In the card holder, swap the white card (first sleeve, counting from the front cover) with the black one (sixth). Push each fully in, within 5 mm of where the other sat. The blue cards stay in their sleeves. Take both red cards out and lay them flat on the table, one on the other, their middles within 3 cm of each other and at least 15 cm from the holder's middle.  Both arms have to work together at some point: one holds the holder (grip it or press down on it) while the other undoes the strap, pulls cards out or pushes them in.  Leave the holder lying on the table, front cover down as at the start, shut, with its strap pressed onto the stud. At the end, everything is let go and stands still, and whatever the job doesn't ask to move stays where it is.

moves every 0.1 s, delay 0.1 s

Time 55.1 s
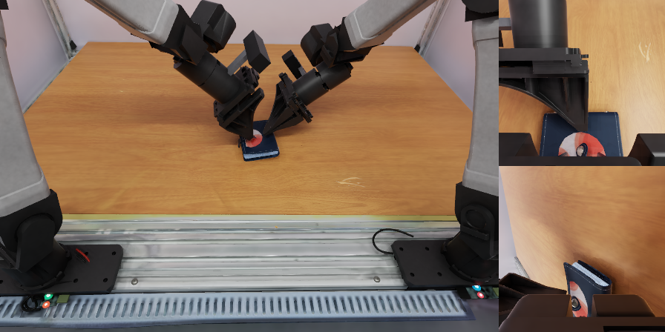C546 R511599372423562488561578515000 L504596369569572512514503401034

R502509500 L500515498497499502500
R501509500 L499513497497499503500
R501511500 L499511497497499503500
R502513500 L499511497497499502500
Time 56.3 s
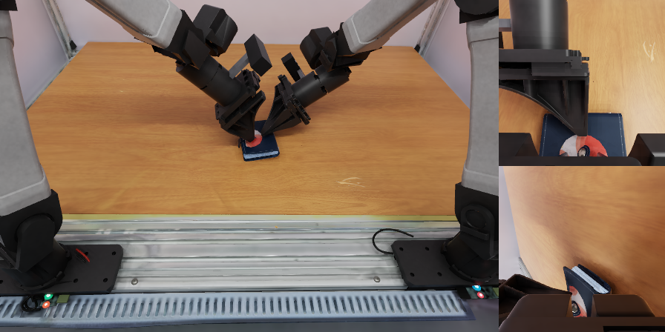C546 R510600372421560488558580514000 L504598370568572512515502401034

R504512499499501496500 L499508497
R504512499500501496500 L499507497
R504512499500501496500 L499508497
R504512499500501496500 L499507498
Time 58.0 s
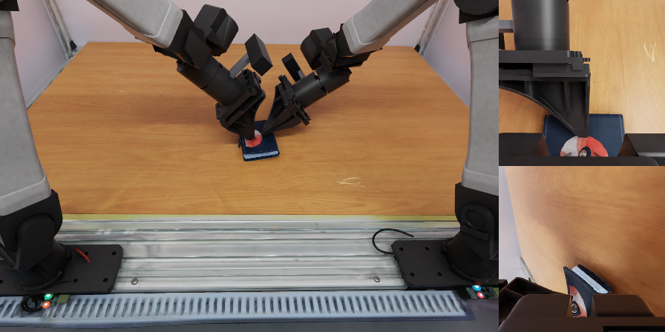C546 R510600372420559488557581513000 L504597370568572512515502401023

R504511499500500496500 L498507496
R504511499500500496500 L498507496
R504511499500500496500 L498507497
R504511499500500496500 L498507497499501502488
R504511499500500496500 L498507497
R504511499500500496500 L498507497499500502490
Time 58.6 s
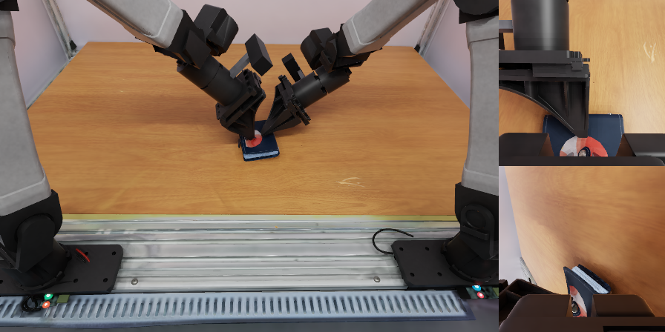C546 R510600372420559488557581513000 L504597370569572512515501401018

R504511499500500496500 L498507498499500502493
R504511499500500496500 L498507498499500502493
R504511499500500496500 L498507498499500502493
R504511499500500496500 L498507498500500502484
R504511499500500496500 L498507498
R504511499500500496500 L497507498
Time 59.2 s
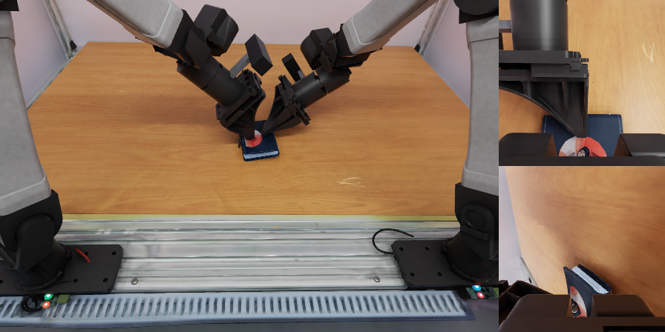C546 R510600372420559488557581513000 L504597370569572511515501401016

R504511499500500496500 L498507498
R504511499500500496500 L498507498
R504511499500500496500 L498507498
R504511499500500496500 L498507498
R504511499500500496500 L498507498
R504511499500500496500 L498507498
R504511499500500496500 L498507498
R504511499500500496500 L498507498
R504511499500500496500 L498507498
R504511499500500496500 L498507498
R504511499500500496500 L498507498
R504511499500500496500 L498507498
R504511499500500496500 L498507498
R504511499500500496500 L498507498
R504511499500500496500 L497507498
R504511499500500496500 L498507498
R504511499500500496500 L498507498
R504511499500500496500 L498504498500500498490
R504511499500500496500 L498501499500500493490
R504511499500500496500 L498499498501500489490
R504511499500500496500 L498496499501501488490
R504511499500500496500 L499493499501501487490
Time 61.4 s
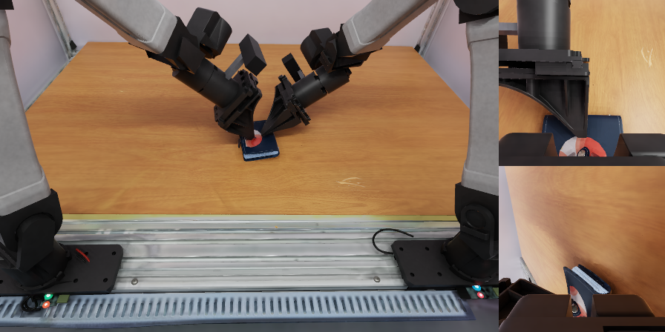C546 R510600372420559488557581513000 L504597370574567513516500401016

R504511499500500496500 L499490499502501487490
R504511499500500496500 L498489499502501489490
R504511499500500496500 L498488499502501491490
R504511499500500496500 L497486499502501491490
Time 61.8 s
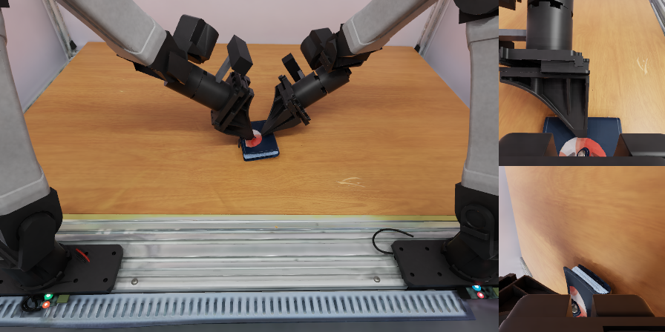C546 R510600372420559488557581513000 L504597370581558513517499401016

R504511499500500496500 L496485499502501491490
R504511499500500496500 L497485498502502493490
R504511499500500496500 L498486498502502495490
R504511499500500496500 L498486498502502495490
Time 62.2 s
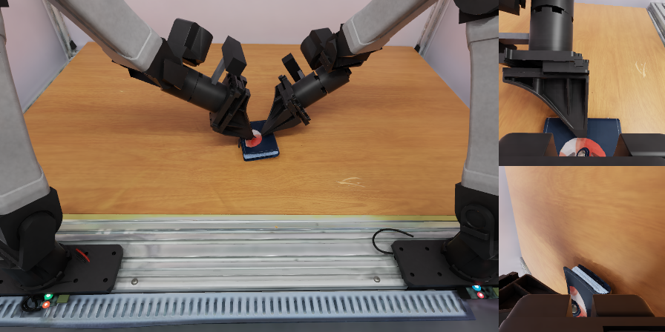C546 R510600372420559488557581513000 L504597370583554514517499401016

R504511499500500496500 L498486498502502495490
R504511499500500496500 L498486498501502496490
R504511499500500496500 L498486498501502496490
R504511499500501495500 L499486499501502497490
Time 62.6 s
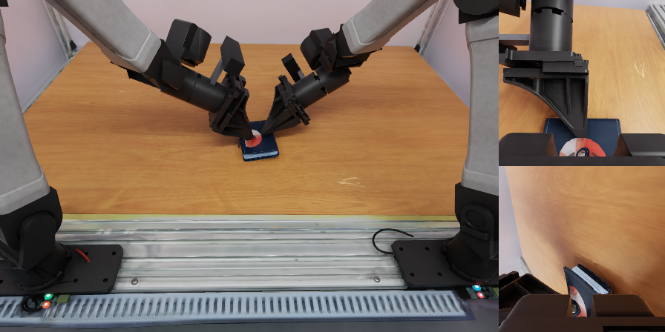C546 R510600372420558487557581513000 L504597369584553513516499401016

R505511501501501495500 L500487500502501497490
R506512502501501494500 L502488501502501497490
R506512502502502494500 L502490502
R507512503502502494500 L503492502
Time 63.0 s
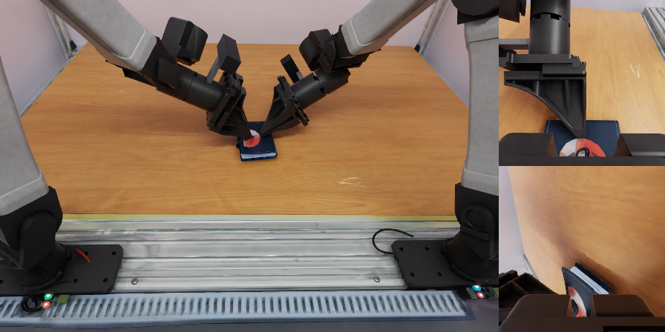C546 R509600371419557486556582513000 L503595368585552512515499401016

R507513503502502493500 L503493503
R507513503502502493500 L503494502
R507513503502502493500 L503494502
R507513503502502493500 L503494502
R507513503502502493500 L503495502
